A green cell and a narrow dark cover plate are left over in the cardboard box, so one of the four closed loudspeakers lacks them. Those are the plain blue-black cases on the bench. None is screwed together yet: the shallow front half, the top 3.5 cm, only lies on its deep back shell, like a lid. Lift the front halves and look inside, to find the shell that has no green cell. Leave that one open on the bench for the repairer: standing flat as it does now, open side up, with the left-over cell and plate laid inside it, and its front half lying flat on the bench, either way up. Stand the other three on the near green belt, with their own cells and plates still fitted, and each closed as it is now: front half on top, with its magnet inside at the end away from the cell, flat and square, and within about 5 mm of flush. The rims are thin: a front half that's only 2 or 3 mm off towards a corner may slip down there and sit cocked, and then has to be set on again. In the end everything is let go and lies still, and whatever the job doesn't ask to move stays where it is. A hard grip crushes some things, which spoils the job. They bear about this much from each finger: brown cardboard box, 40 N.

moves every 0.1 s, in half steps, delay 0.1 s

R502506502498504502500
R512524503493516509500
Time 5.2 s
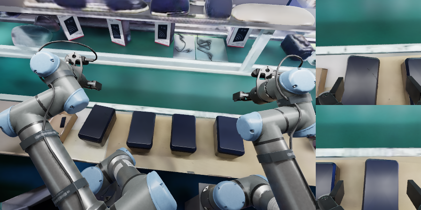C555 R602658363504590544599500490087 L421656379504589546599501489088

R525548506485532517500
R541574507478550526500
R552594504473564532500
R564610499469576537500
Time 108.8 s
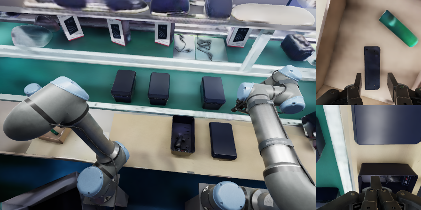C555 R604691370463593504489500401000 L340750389499600500401499486040

L502538498
L504532496
L502528498
L504522498
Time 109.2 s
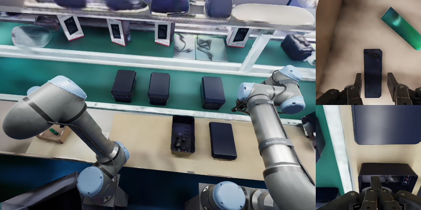C555 R604691370463593504489500401000 L340756389499600500401499486040

L502516498
L504510496
L502510496
L502508496500500498460
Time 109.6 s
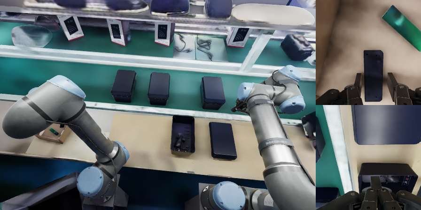C555 R604691370463593504489500401000 L340758389499600500401499486040

L502508498500500498460
L502502496500500500461
L500500500500500500473
L500500500500500500473
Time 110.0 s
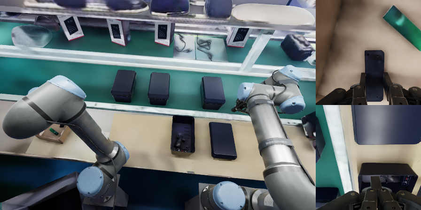C555 R604691370463593504489500401000 L341757389500600500401500486027

L502496500500500500473
hold
hold
hold
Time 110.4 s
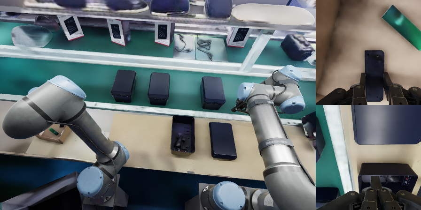C555 R604691370463593504489500401000 L340757389499600501401499486027

hold
L502496500
L502490500
L500478500
L498470500
L498466500
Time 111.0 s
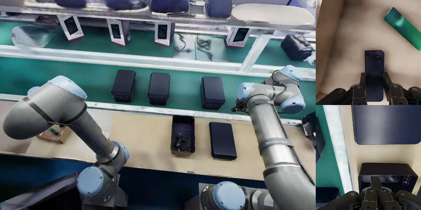C555 R604691370463593504489500401000 L341755389500600500401500486027

L498466500
L498466500
L496464500
L498466500
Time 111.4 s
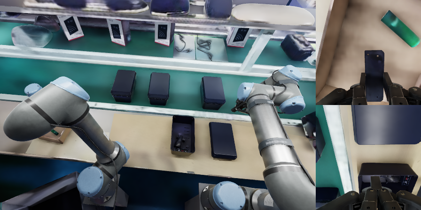C555 R604691370463593504489500401000 L341749389500600500401500486027

L496466500
L498468500
L498466500
L498466500
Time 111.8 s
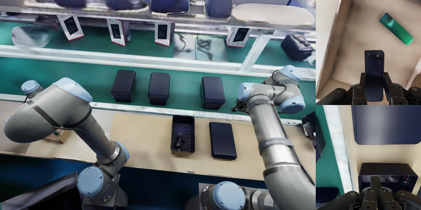C555 R604691370463593504489500401000 L341743389500600500401500486027

L498466500
L496466500
L498466500
L498464500
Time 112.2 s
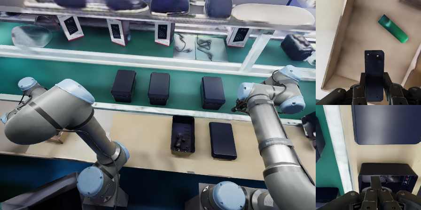C555 R604691370463593504489500401000 L341737389500600500401500486027

L498466500
L496466500
L498468500
L498466500
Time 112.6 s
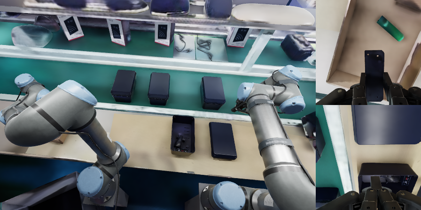C555 R604691370463593504489500401000 L341731389500600500401500486027

L498466500
L496478500
L498490500
hold
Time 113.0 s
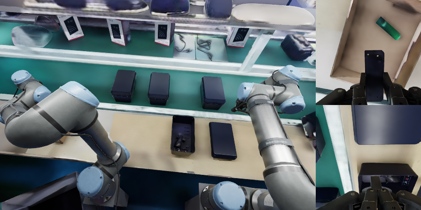C555 R604691370463593504489500401000 L341726389500600501401500486027

hold
L503500506
L518500519500506500490
L541500539500514502490
L569502558500524504490
L595502576501530506490
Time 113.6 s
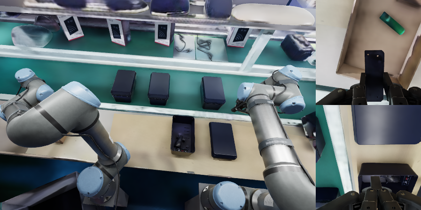C555 R604691370463593504489500401000 L345726393499600501400499492027

L620502586499536506490
L645502594501542508490
L669500596501548508490
L693500594503552510490
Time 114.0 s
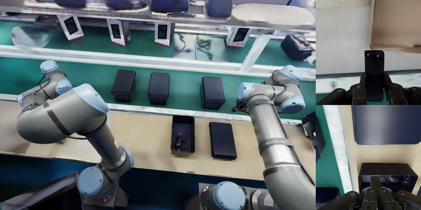C555 R604691370463593504489500401000 L372725411494600503402493519027

L716500586503556510490
L735498574505558510490
L753500553505560510490
L766498533505562510490
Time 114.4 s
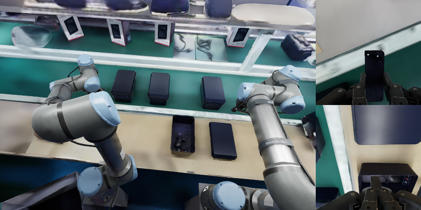C555 R604691370463593504489500401000 L407725424490599508413487548027

L772500511507564509490
L776498486507564507490
L774496463509562507490
L768498439509560507490
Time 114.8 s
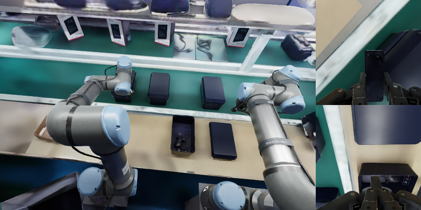C555 R604691370463593504489500401000 L457723426489598517440480577027

L754498420509560507490
L736498401508556505490
L717496389508554503490
L695496383508550503490
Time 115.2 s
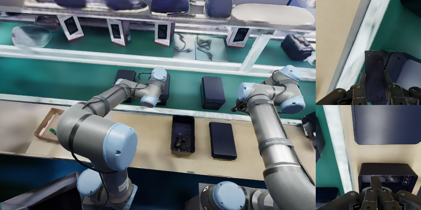C555 R604691370463593504489500401000 L503722411493596526472473592027

L670498379508546503490
L645498383508540501490
L617498394506534501490
L591500410504528502490
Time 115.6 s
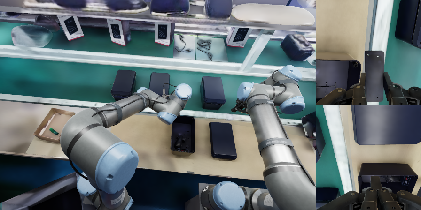C555 R604691370463593504489500401000 L536721388501594533502467594027

L564500432502520502490
L541500458502512500490
L517502483
L504502496
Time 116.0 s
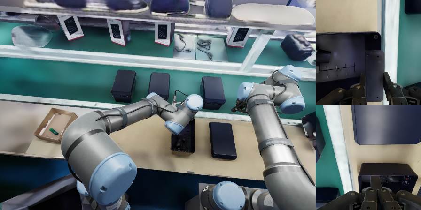C555 R604691370463593504489500401000 L544720379504594534510466593027

L498504500
L498504500
L500504500
hold
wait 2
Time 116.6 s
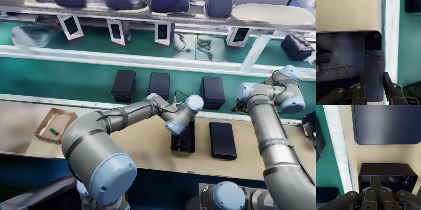C555 R604691370463593504489500401000 L544721379504594534511466593027

hold
L500512500
L500524500
L500534498
L500534498
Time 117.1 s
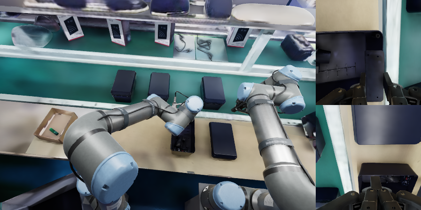C555 R604691370463593504489500401000 L544723379504594534511466593027

L500534498
L500532500
L500534500
L500534500
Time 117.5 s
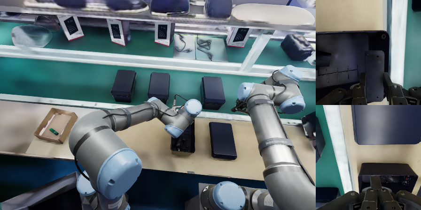C555 R604691370463593504489500401000 L545729379504594534511466593027

L498534500
L498532500
L498534500
L500534500
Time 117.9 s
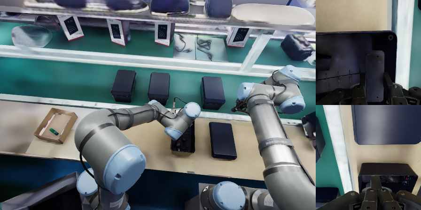C555 R604691370463593504489500401000 L544735379504594534511466593027

L500534500
L500532500
L500534498
L500534498
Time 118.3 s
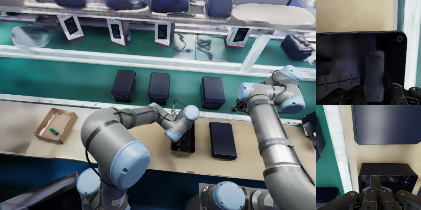C555 R604691370463593504489500401000 L544741379504594534511466593027

L500534498
L500534500
L500534500
L498534500
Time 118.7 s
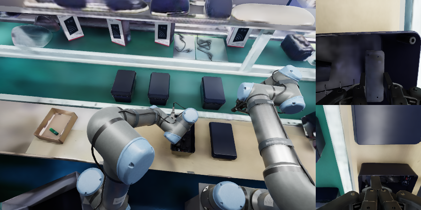C555 R604691370463593504489500401000 L545747379504594534511466593027

L498532498
L498528498
L500524500
L500518500
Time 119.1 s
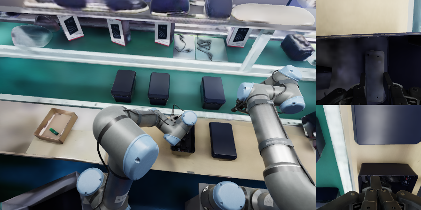C555 R604691370463593504489500401000 L544752379504594534511466593027

L500514500
L500506500500500500514
L500502500500500500509
L500500500500500500509
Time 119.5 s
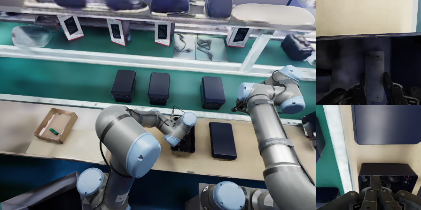C555 R604691370463593504489500401000 L544754379504594534511466593030

L500498500
hold
hold
L500486500
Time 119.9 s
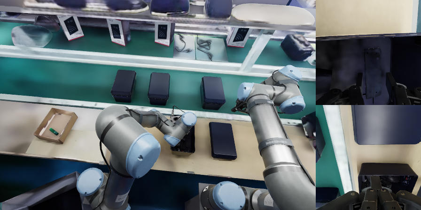C555 R604691370463593504489500401000 L544755379504594534511466593036

L500476500
L500468500
L502466502
L502464502
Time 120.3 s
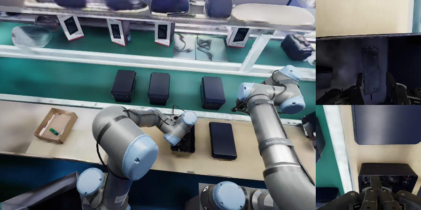C555 R604691370463593504489500401000 L544751378504594534511466593036

L502464502
L500464500
L500464500
L502464502
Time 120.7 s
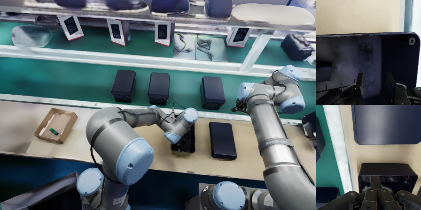C555 R604691370463593504489500401000 L544745378504594534511466593036

L502466502
L502466502
L500466500
L502464502
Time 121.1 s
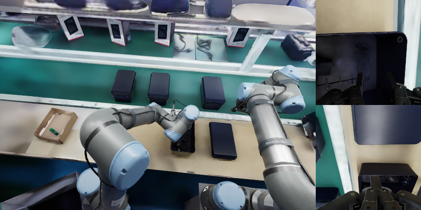C555 R604691370463593504489500401000 L544739378504594534511466593036

L502464502
L502464502
L500464500
L500464500
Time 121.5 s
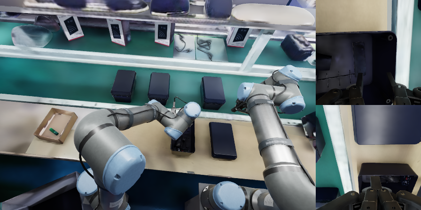C555 R604691370463593504489500401000 L544733379504594534511466593036

L500466500
L502466502
L502464502
L502464502
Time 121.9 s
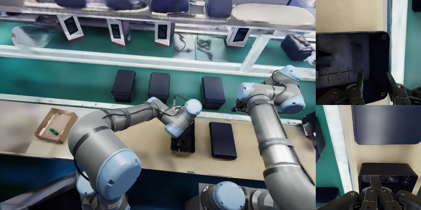C555 R604691370463593504489500401000 L544727378504594534511466593036

L500478500
L500490500
hold
hold
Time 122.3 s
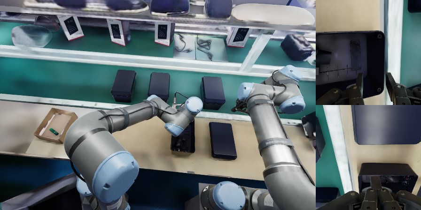C555 R604691370463593504489500401000 L544724379504594534511466593036

L495498506500498500500
L480500522500490500500
L454500548498480498500
L426502573498470498500
L398502593496460496500
L370504603496452496500
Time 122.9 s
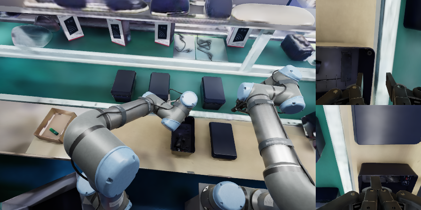C555 R604691370463593504489500401000 L535724388500594533498467594036

L341504612494442495500
L315506614494436495500
L291506610494430495500
L268506600496424494500
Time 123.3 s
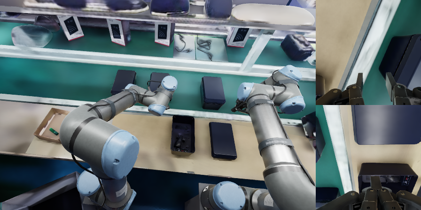C555 R604691370463593504489500401000 L505725408491596528463471588036

L248506584496420494500
L233506565495416492500
L223506542495414492500
L216506514495410492500
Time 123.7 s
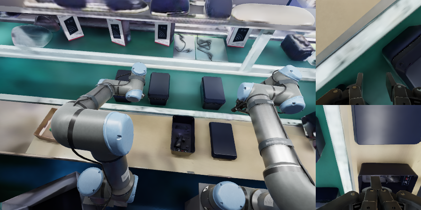C555 R604691370463593504489500401000 L459726423483597519423475559036

L216506488497410492500
L222504462497410492500
L234504436497412492500
L248504415497412492500
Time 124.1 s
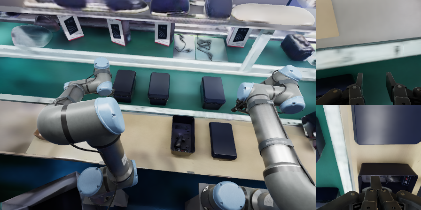C555 R604691370463593504489500401000 L408727420480598506402480508036

L267504400499416494500
L287504386499420494500
L313504377499424494500
L337504373499430494500
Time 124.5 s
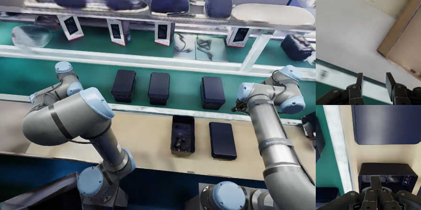C555 R604691370463593504489500401000 L362727399485599495413484452036

L361502377500436496500
L384502385500444496500
L407502398500452496500
L430502414500462498500
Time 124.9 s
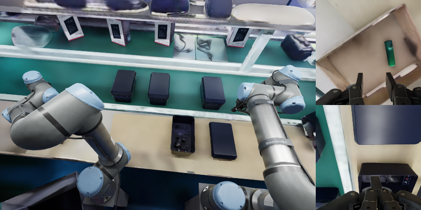C555 R604691370463593504489500401000 L341728380490599490434486427036

L452500436500472498500
L473502460500482498500
L489502483500492498500
L496500498
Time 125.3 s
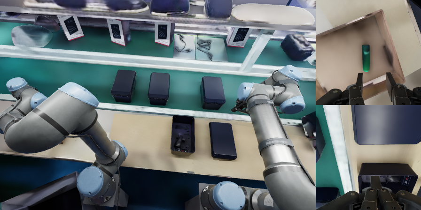C555 R604691370463593504489500401000 L333728369493599488447486417036

hold
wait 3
L500512500
L502524500
L502534500
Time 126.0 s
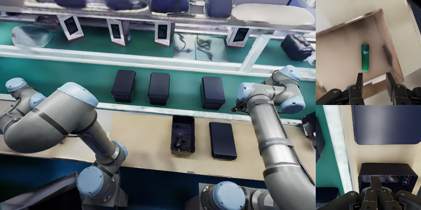C555 R604691370463593504489500401000 L332729369493599488447486416036

L502536500
L502536500
L502536498
L502528498
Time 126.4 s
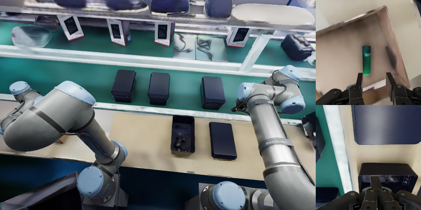C555 R604691370463593504489500401000 L332735370493599488447486416036

L502528498
L502530500
L502536500
L500536500
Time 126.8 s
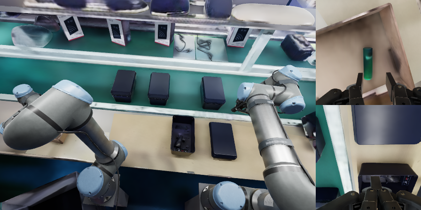C555 R604691370463593504489500401000 L332740370493599488447486416036

L502536498
L502534498
L502534498
L500532500
